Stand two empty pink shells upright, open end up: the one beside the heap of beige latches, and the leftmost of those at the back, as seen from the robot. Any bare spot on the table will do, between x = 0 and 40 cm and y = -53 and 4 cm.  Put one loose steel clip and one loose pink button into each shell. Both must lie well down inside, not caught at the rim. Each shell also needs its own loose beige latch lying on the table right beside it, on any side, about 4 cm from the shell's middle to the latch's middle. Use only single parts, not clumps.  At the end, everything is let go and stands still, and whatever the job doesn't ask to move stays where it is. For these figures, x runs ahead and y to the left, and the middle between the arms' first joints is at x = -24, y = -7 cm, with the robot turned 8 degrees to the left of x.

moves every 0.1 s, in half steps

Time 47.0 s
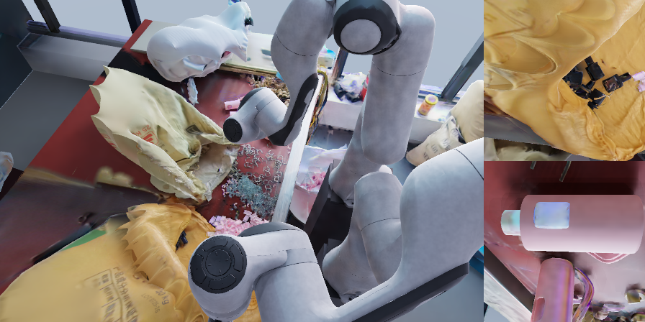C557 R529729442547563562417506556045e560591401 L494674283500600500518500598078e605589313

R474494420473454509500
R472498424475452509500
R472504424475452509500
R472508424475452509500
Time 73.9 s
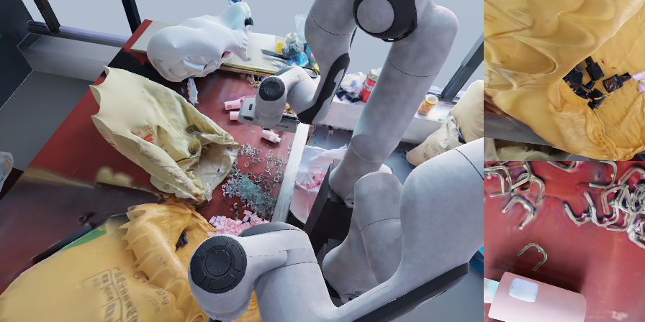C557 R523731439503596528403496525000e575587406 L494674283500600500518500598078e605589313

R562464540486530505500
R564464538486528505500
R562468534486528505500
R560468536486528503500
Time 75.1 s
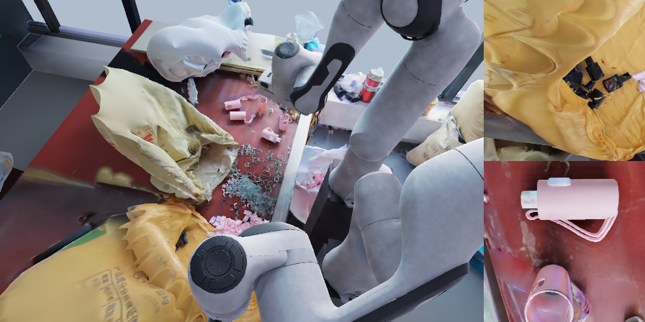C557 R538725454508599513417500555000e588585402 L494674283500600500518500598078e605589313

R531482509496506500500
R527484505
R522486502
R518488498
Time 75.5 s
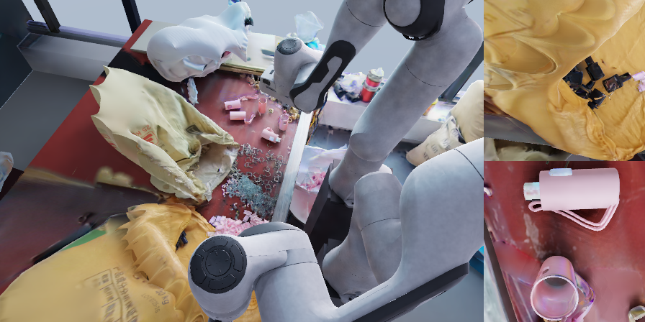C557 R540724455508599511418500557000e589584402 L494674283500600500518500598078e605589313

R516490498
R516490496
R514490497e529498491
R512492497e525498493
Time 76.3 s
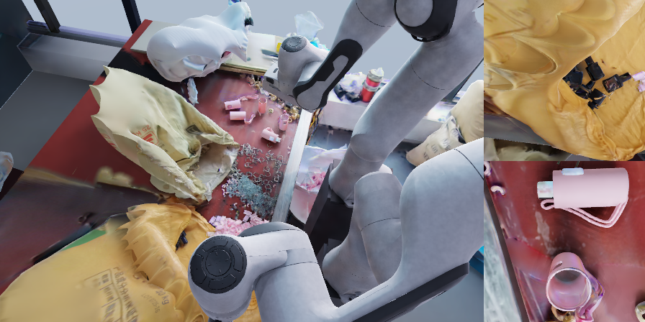C557 R542722455508599510418500557000e594584400 L494674283500600500518500598078e605589313

R496504502
R498504502
R498502504
R498502504
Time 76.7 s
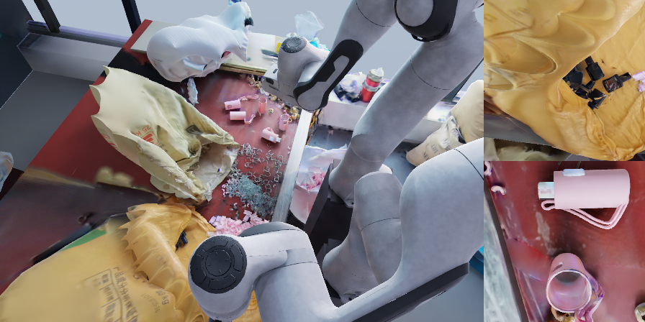C557 R542722454508599511417500556000e594584400 L494674283500600500518500598078e605589313

R498502504
R498502504
R498502504
R490520505
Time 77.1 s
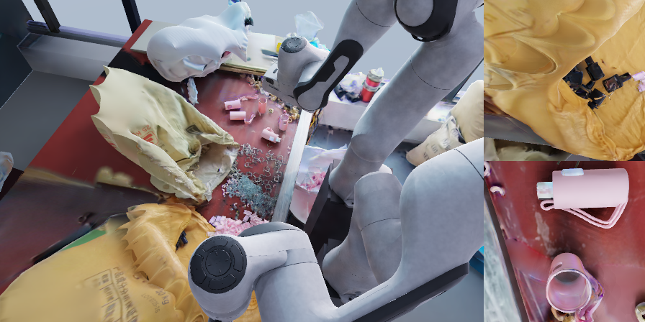C557 R542722454508599511418500557000e593584401 L494674283500600500518500598078e605589313

R484532506
R480540506
R480544506
R482544506
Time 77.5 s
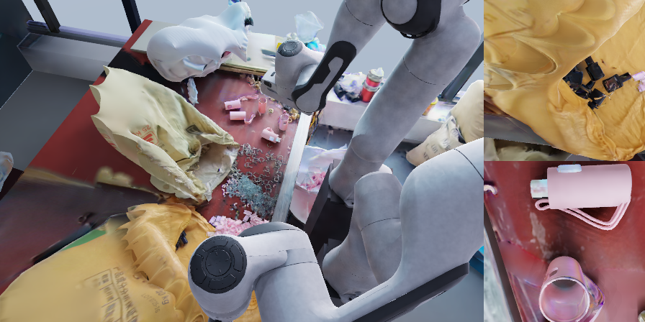C557 R541726455509599511418502557000e588585404 L494674283500600500518500598078e605589313

R484538506
R486532505
R486528503
R486524503
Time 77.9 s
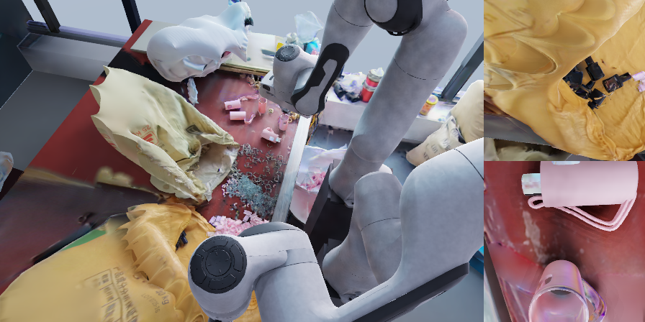C557 R541730455510599511418502557000e582586408 L494674283500600500518500598078e605589313

R488524501
R488522501
R490518501
R490512501
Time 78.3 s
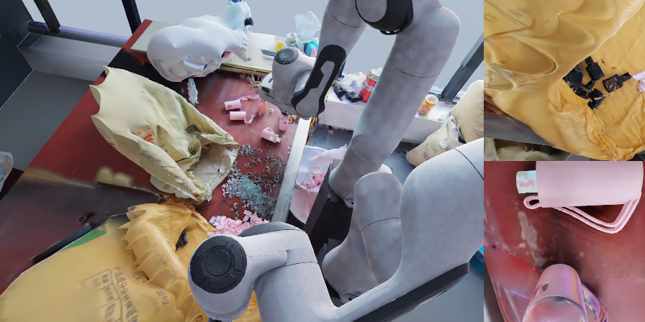C557 R540733455510599511418502557000e579587410 L494674283500600500518500598078e605589313

R490508503
R490506501
R490504501
R492504501
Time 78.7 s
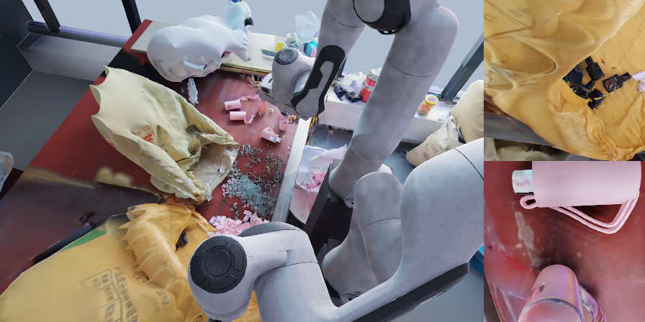C557 R540733455510599511418502557000e578587410 L494674283500600500518500598078e605589313

R494504501
R496504500
hold
hold
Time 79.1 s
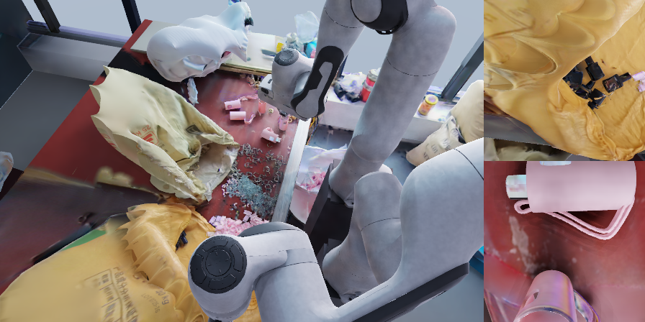C557 R539734455508599511418501557000e577587411 L494674283500600500518500598078e605589313

hold
R502498502
R502498502
hold
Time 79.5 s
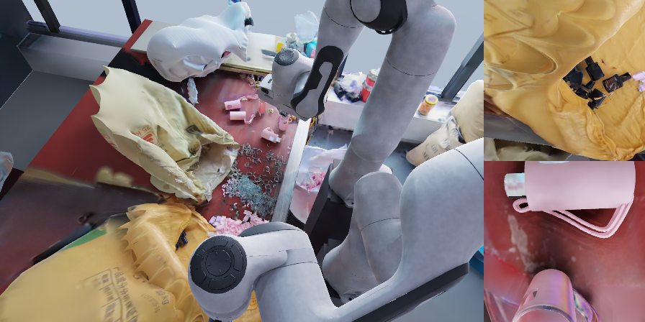C557 R539734455508599511418501557000e577588411 L494674283500600500518500598078e605589313

hold
hold
hold
R500498500500500500523
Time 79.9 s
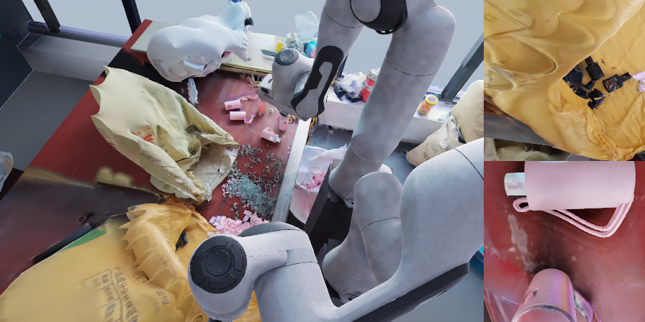C557 R539734455508599511418501557004e577588411 L494674283500600500518500598078e605589313

R500498500500500500523
R500498500500500500515
hold
hold
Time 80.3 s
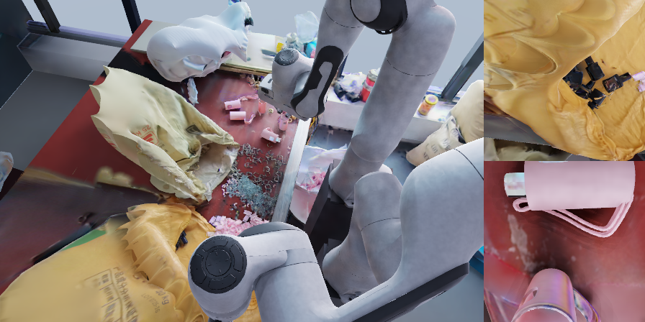C557 R539734456508599511418500557021e577587411 L494674283500600500518500598078e605589313

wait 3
R500482496502496500500
R497468492502492500500
R492468481506478501500
R491476467508466499500
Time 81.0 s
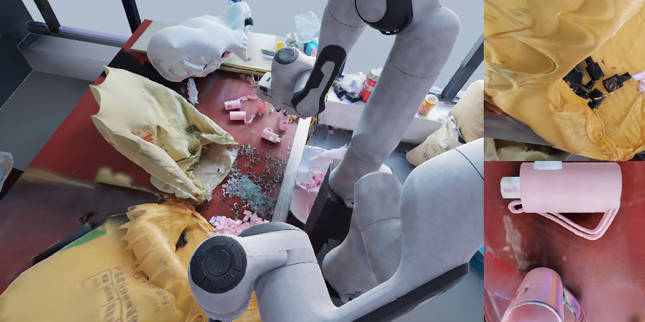C557 R537731455506599514415498552021e579587410 L494674283500600500518500598078e605589313

R491488455512456499500
R491498447512454499500
R486504445512452501500
R483506447512452503500
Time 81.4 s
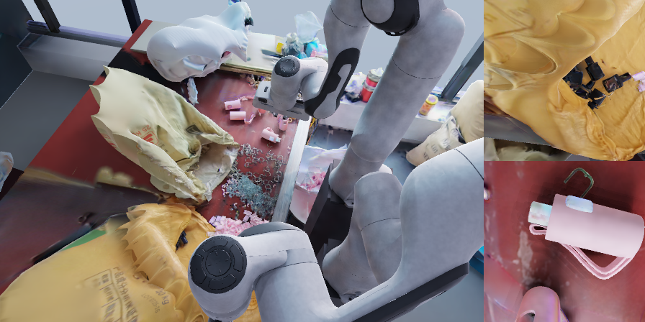C557 R535730450504598521405497532021e581586408 L494674283500600500518500598078e605589313

R481508446512452503500
R477512446512452503500
R468514443512452503500
R462516439512452503500
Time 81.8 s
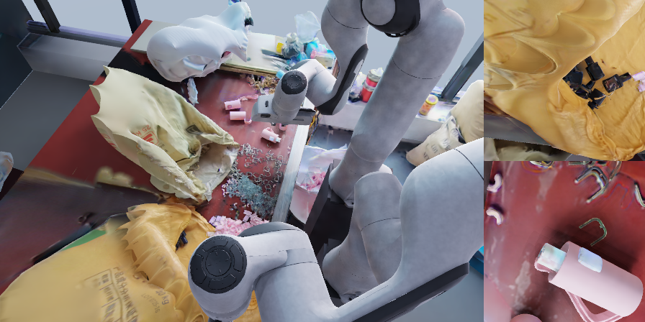C557 R532731441495596529400494502021e579586407 L494674283500600500518500598078e605589313

R453520432512450501500
R450524427512450501500
R448526423514450501500
R448528421516450500500
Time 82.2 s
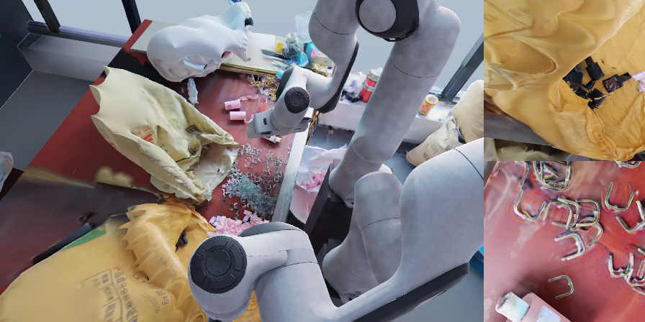C557 R526733429485594531403493476021e575587406 L494674283500600500518500598078e605589313

R446528419516450500500
R445528417516450500500
R458522442514464501500
R460522444514468501500
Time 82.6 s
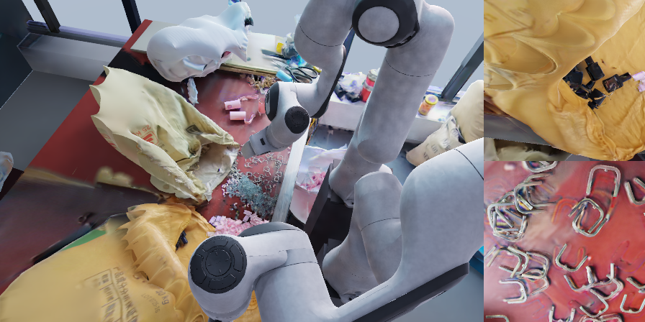C557 R520735418477592533412495453021e569588403 L494674283500600500518500598078e605589313

R463522447512468501500
R464522445512468501500
R467522449510472501500
R469520455510478501500
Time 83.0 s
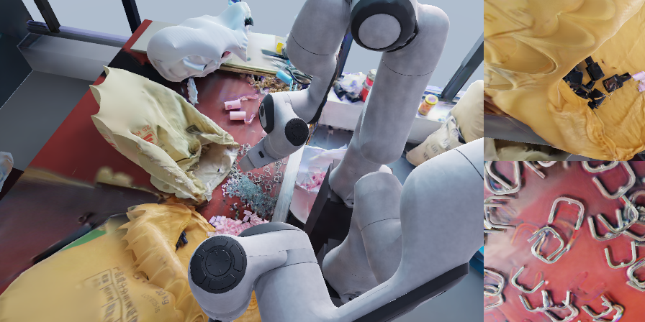C557 R515737410472590533420497440021e566589400 L494674283500600500518500598078e605589313

R474518464508482501500
R479516470506484501500
R481516476506486501500
R484516480506488501500
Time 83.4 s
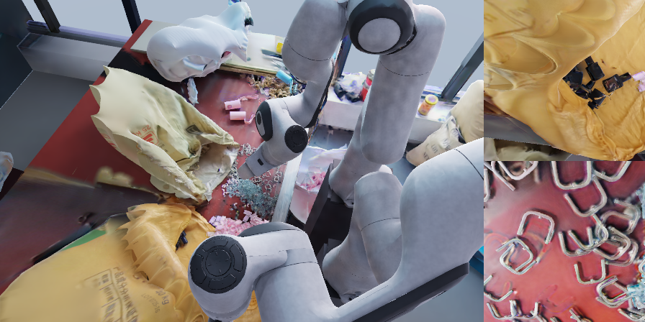C557 R513737406470590533424498435021e564589399 L494674283500600500518500598078e605589313

R484516480506490501500
R486514479506490501500
R486514481506490501500
R489512487504492500500
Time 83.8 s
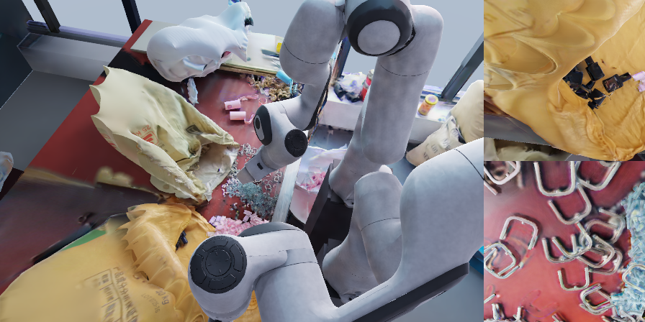C557 R512738403468589532428499431021e562590398 L494674283500600500518500598078e605589313

R491512491504494500500
R493510495
R494510497
R494510497
R494510497
R496510498
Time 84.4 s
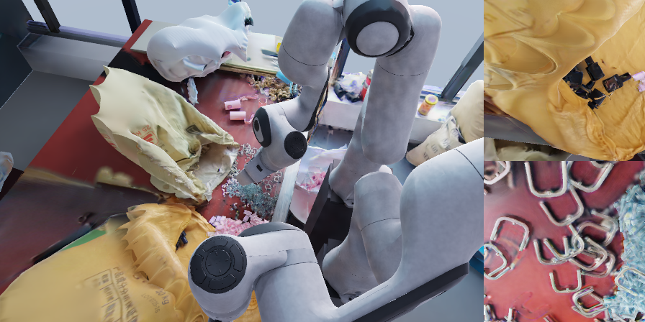C557 R511739402467589533429499430021e561590398 L494674283500600500518500598078e605589313

R498508500
R500504502
hold
hold
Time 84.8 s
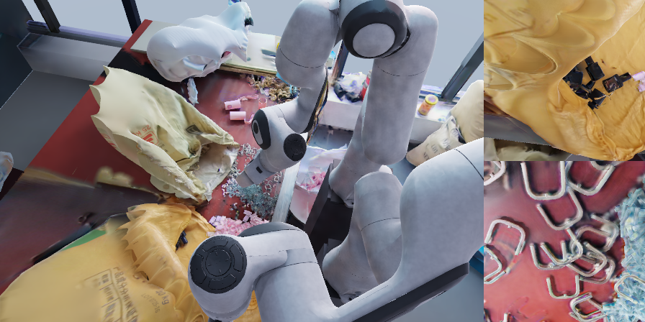C557 R511740402467588533429500429021e560591398 L494674283500600500518500598078e605589313

hold
hold
hold
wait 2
R500510498500496502505
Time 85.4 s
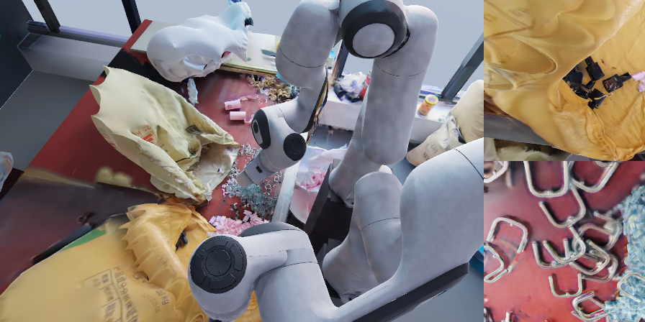C557 R511740402467588533430501429022e559591398 L494674283500600500518500598078e605589313

R500518496500492502505
R502526496500490500500
R499530494498490500500
R497530492498492500500
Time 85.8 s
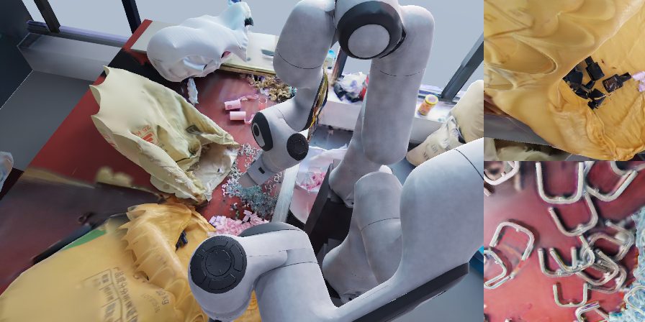C557 R511741403465588532433500426025e558592398 L494674283500600500518500598078e605589313

R497530492498494500500
R497530492
R497530492500496500500
R497524494
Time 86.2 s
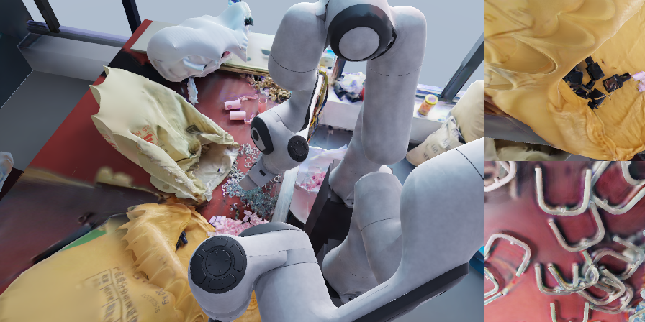C557 R511744402464588531436500423025e554594399 L494674283500600500518500598078e605589313

R497518494
R497512494
R497508494
R497506494
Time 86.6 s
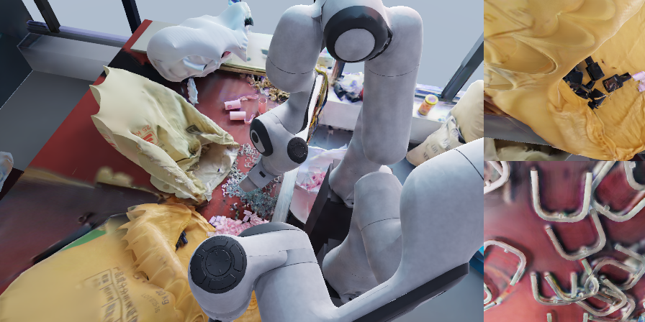C557 R511746402464588530436501423025e552595399 L494674283500600500518500598078e605589313

R498506496
R500504498
hold
R500502504
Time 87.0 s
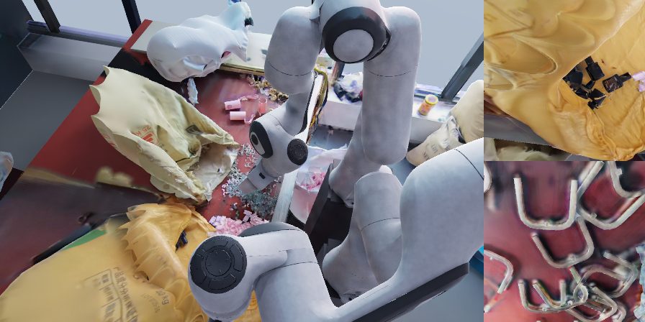C557 R511747401464588530436500423025e552595399 L494674283500600500518500598078e605589313

R500500504
R500500504
hold
hold
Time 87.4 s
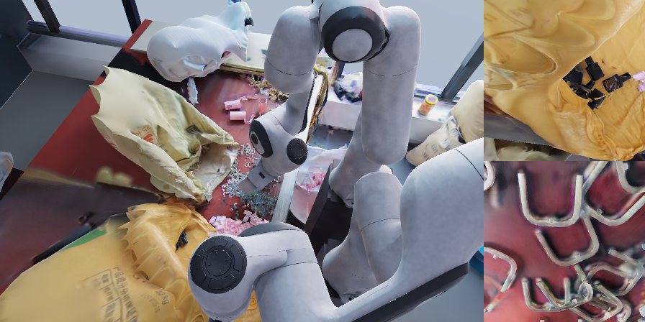C557 R511747402464588530436500423025e551595400 L494674283500600500518500598078e605589313

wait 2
R500504500
R500508500
R500510500
R500512500
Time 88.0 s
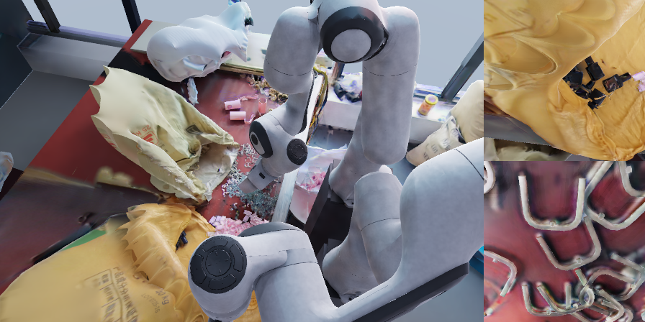C557 R511747402464588530436500423025e551596400 L494674283500600500518500598078e605589313

R500512500
R500512500
R500508500
R500506500
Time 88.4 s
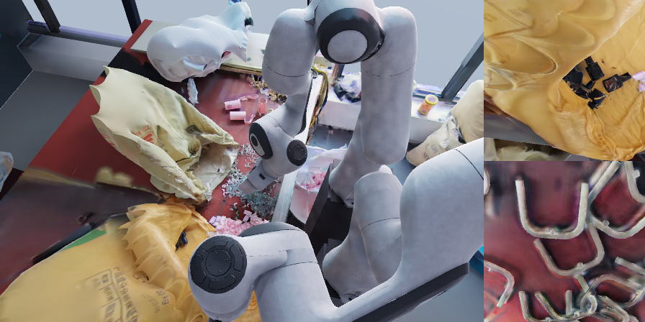C557 R511749402464588530436500423025e550596400 L494674283500600500518500598078e605589313

R500504500
R500504500
R500504500
R500504500
R500504500
R500504500
R500504500
R500504500
R500504500
R500504500
R500504500
R500504500
R500504500
R500504500500502500487
R500502500500502500487
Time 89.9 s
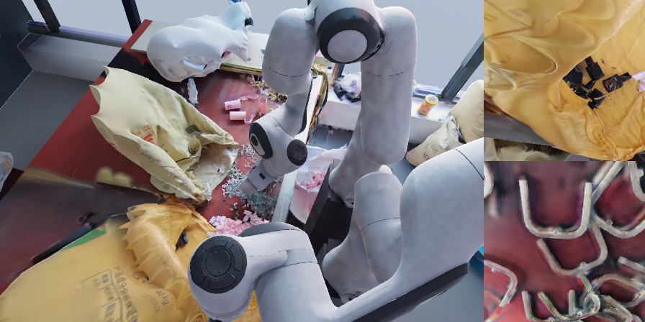C557 R511749402464588530436500423017e550596400 L494674283500600500518500598078e605589313

R500500500500500500495
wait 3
R500486502500502500506
R501472506
R505460532496516502500
R512450557492528503500
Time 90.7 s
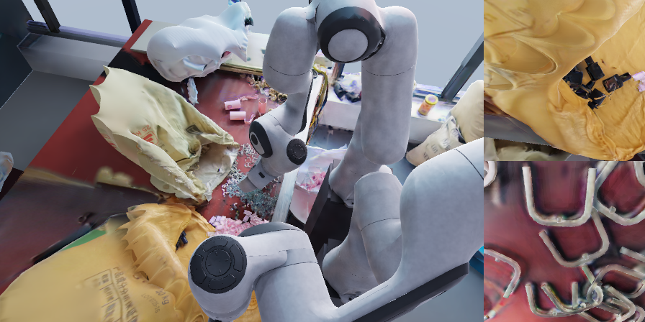C557 R511748404464588531434499425016e551596401 L494674283500600500518500598078e605589313

R520446580486540503500
R527444592484548506500
R525454566486536505500
R524458560486538505500
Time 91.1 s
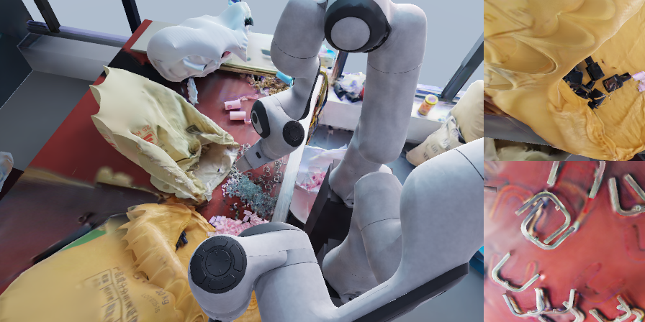C557 R512743417469589533420494440016e556593405 L494674283500600500518500598078e605589313

R523460554484540506500
R524460556482546506500
R522460560481552508500
R518460557481554508500
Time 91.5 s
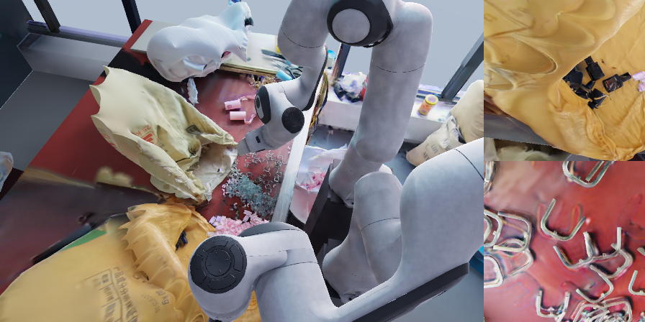C557 R515741425473590534411489456016e560592408 L494674283500600500518500598078e605589313

R513460553479556508500
R511462549479556510500
R509462547479556510500
R509464545479556510500
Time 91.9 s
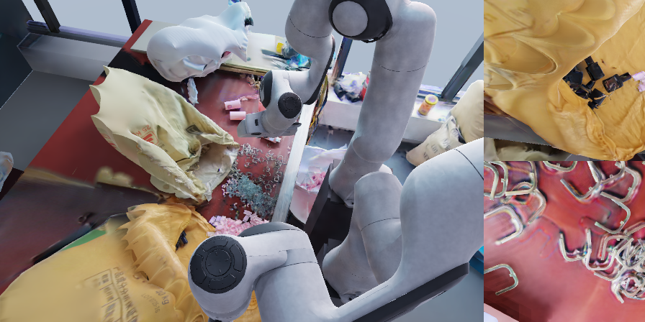C557 R518738435480592533402483487016e564591411 L494674283500600500518500598078e605589313

R506464544479556510500
R506464542479554510500
R506464542479552510500
R506464540481550512500
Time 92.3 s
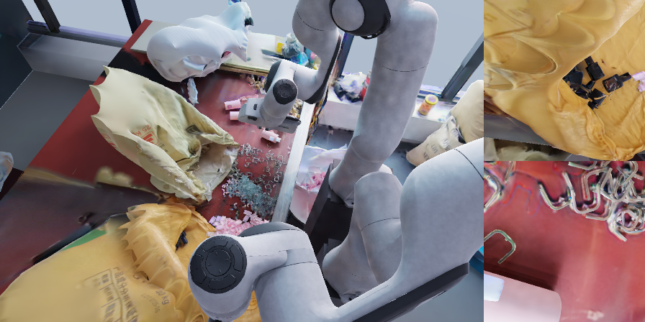C557 R520736443486594530404480517016e566591413 L494674283500600500518500598078e605589313

R506464540481550512500
R506464538481550512500
R508464535479550512500
R511464533479548514500
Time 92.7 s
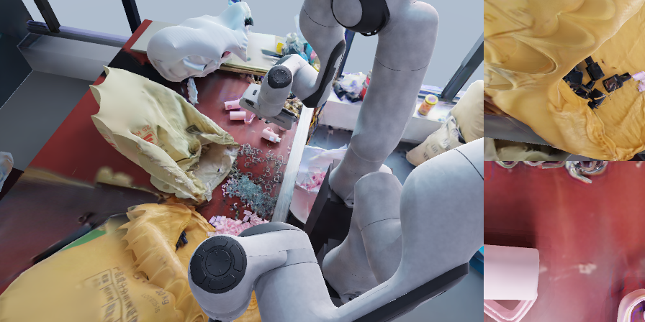C557 R520734450491596526413480545016e568591415 L494674283500600500518500598078e605589313

R513462531481548514500
R513462531483548516500
R511462531483548516500
R509462529483548516500
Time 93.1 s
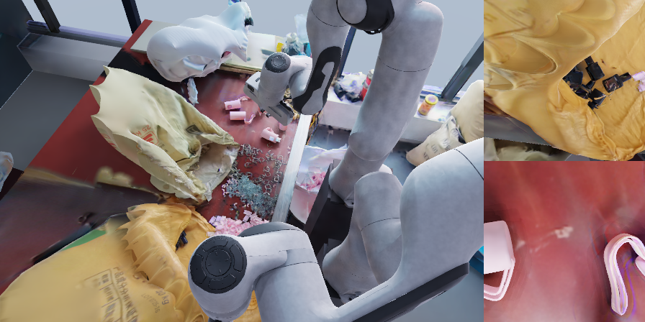C557 R522732456494598519429482568016e571590414 L494674283500600500518500598078e605589313

R509462529485548516500
R511462529485548514500
R515464531487550511500
R515464533487548511500
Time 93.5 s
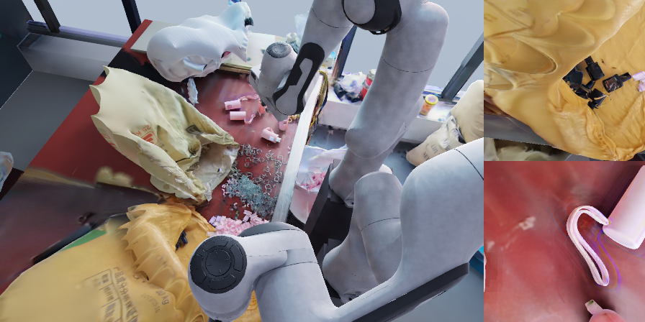C557 R523730461493599512451486586016e573589413 L494674283500600500518500598078e605589313

R516464535489548511500
R512464539489548511500
R508464543489550509500
R506466542489546509500
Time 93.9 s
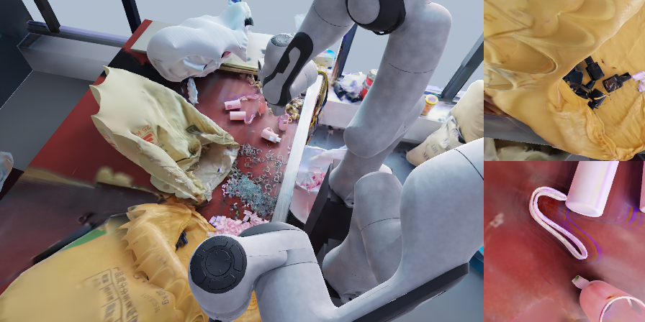C557 R525729466493600507475492597016e574588412 L494674283500600500518500598078e605589313

R504466538489542509500
R501470532491536509500
R498472522495526509500
R496474519497524508500
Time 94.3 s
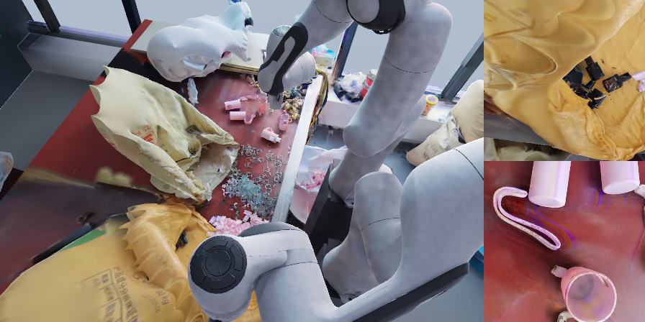C557 R526727470492600503491496600016e575588413 L494674283500600500518500598078e605589313

R498474518495524509500
R498474520495526509500
R498474524495528509500
R498476520497522506500
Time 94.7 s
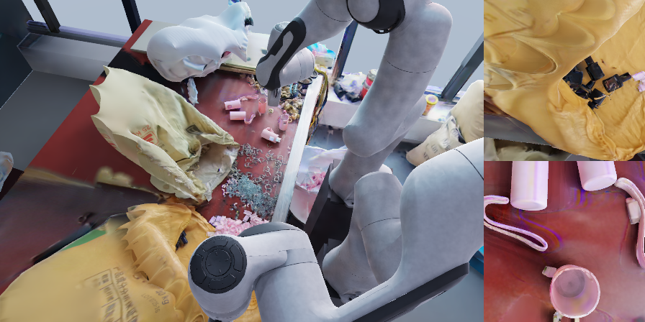C557 R526726472490600501503499600016e575588413 L494674283500600500518500598078e605589313

R497478514499516506500
R497480508501510506500
R497482506501506506500
R497482506501504506500
